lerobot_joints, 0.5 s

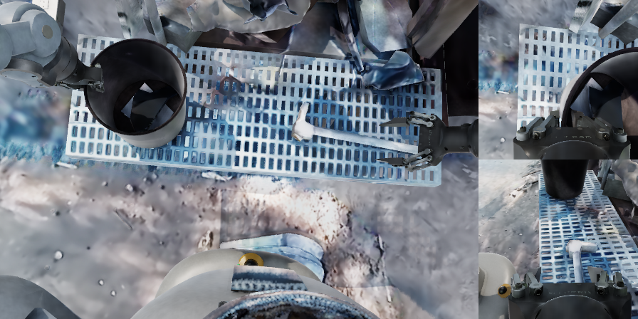R joints -49 27 2 88 24 4 -67, 388 -237 808, 8 75 -65, 100 -8 3, 70. L joints 116 42 -46 -99 -147 28 -20, 450 349 812, 13 -5 -99, 6 -100 6, 19. Camera 115 27 1706, 23 2 -97, 8 -100 0
{"right_j1.pos": -49.2, "right_j2.pos": 27.1, "right_j3.pos": 2.4, "right_j4.pos": 88.3, "right_j5.pos": 23.6, "right_j6.pos": 4.2, "right_j7.pos": -66.6, "right_grip.pos": 68, "left_j1.pos": 116.4, "left_j2.pos": 41.6, "left_j3.pos": -46.2, "left_j4.pos": -98.6, "left_j5.pos": -147.1, "left_j6.pos": 28.4, "left_j7.pos": -19.7, "left_grip.pos": 19}

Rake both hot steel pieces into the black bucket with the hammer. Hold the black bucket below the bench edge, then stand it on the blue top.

{"right_j1.pos": -49.1, "right_j2.pos": 27.0, "right_j3.pos": 2.2, "right_j4.pos": 88.3, "right_j5.pos": 23.8, "right_j6.pos": 4.2, "right_j7.pos": -66.5, "right_grip.pos": 68, "left_j1.pos": 116.6, "left_j2.pos": 41.7, "left_j3.pos": -45.8, "left_j4.pos": -98.4, "left_j5.pos": -147.8, "left_j6.pos": 28.6, "left_j7.pos": -20.6, "left_grip.pos": 23}
